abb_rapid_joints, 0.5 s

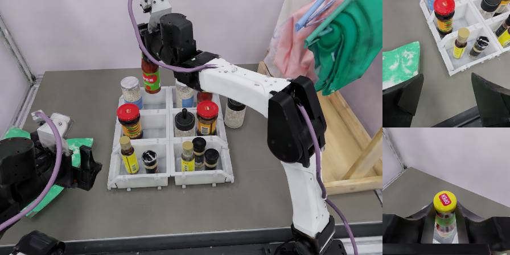R joints 40 117 104 7 11 0, 510 71 302, 87 48 -11, 48 -88 0, 33. L joints -26 21 34 -36 -3 -1, 195 222 202, 84 -34 -41, -38 -93 0, 81. Camera -197 -7 765, 64 -4 -76, -6 -100 0
T_ROB_R: MoveAbsJ [39.9,117.1,104.1,7.4,11.4,-0.4], vmax, fine, tool0;
T_ROB_R: g_MoveTo 32.8;
T_ROB_L: MoveAbsJ [-25.9,21.3,33.6,-36.4,-3.3,-0.9], vmax, fine, tool0;
T_ROB_L: g_MoveTo 81.5;

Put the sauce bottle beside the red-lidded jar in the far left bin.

T_ROB_R: MoveAbsJ [39.9,120.4,91.3,22.3,11.4,-0.5], vmax, fine, tool0;
T_ROB_R: g_MoveTo 0.0;
T_ROB_L: g_MoveTo 82.2;
